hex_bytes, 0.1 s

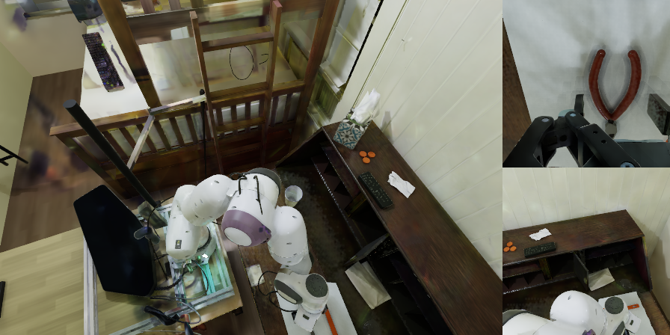R 232 1159 -21, 8 96 -27, 96 0 27, 66. Camera 1182, 0 85 52, 100 0 0

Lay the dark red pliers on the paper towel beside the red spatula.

8007DB6D38077FA7F33FF
